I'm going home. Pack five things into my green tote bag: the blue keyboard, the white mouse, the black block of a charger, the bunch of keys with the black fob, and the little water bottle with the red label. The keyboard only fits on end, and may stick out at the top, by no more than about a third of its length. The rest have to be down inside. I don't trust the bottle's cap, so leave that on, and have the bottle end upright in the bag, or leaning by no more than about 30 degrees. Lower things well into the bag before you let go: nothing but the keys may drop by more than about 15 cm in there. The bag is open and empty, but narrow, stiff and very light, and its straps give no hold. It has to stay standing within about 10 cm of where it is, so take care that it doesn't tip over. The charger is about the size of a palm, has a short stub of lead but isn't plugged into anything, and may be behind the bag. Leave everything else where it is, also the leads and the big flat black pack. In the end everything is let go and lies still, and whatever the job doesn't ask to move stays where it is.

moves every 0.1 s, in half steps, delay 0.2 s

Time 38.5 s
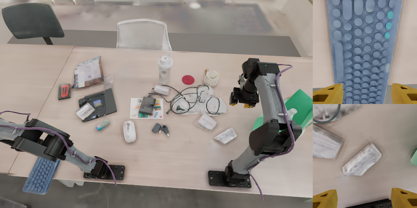C558 R597680357507600499598493481046 L359703313505600503600495492042

R451496543531494494506
R434502539529490496500
R450496541531492497500
R450498541533492499500
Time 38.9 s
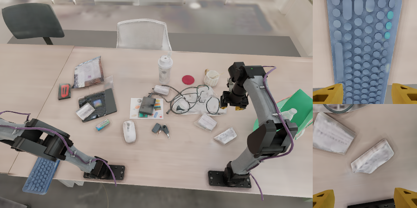C558 R586685356508600498599492490052 L359703313505600503600495492042

R443500541533492499500
R425508536531488500500
R440500541530492502500
R443502543531494503500
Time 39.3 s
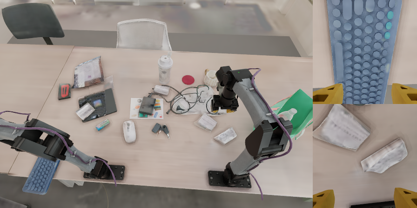C558 R578689354508600497600492497052 L359703313505600503600495492042

R436506545530494504500
R420518540527490505500
R433512543526492506500
R433520543525494508506
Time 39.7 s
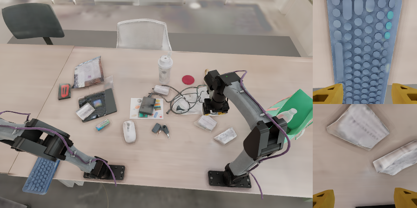C558 R569692353508600498600492505052 L359703313505600503600495492042

R427528541522492508506
R411536532521488510500
R422526537521492510500
R421526538522494511500
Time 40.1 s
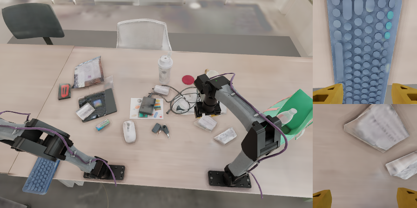C558 R560697351509600499599491512057 L359703313505600503600495492042

R415528539521492512500
R401536534520488514500
R416530534518492513500
R418530533520492514500
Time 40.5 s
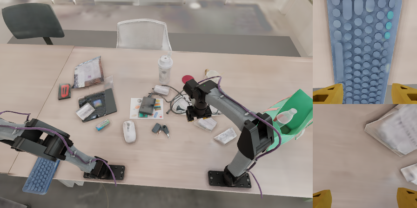C558 R551702350509600499598491520057 L359703313505600503600495492042

R413530529518492515500
R398538522518488515500
R413532526517492514500
R410532526517492517500
